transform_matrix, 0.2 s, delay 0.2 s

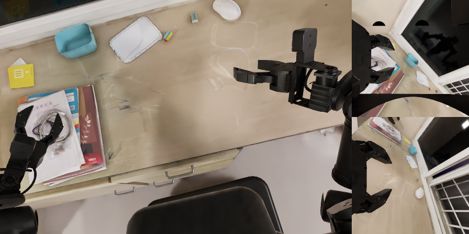R 451 -220 125, 62 47 -62, 22 -87 -44, 93. L 462 398 141, 88 -10 -46, -38 -73 -56, 67. Camera 136 -33 879, 28 6 -96, -22 -97 -12
right matrix: 0.750 0.217 0.625 0.451 -0.143 -0.869 0.474 -0.220 0.646 -0.445 -0.621 0.125; gripper: 0.093
left matrix: 0.280 -0.379 0.882 0.462 -0.672 -0.734 -0.102 0.398 0.686 -0.564 -0.460 0.141; gripper: 0.067

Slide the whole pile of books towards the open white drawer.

right matrix: 0.851 0.189 0.490 0.444 -0.153 -0.804 0.575 -0.217 0.502 -0.564 -0.655 0.118; gripper: 0.087
left matrix: 0.247 -0.441 0.863 0.455 -0.806 -0.588 -0.069 0.445 0.538 -0.678 -0.501 0.137; gripper: 0.049
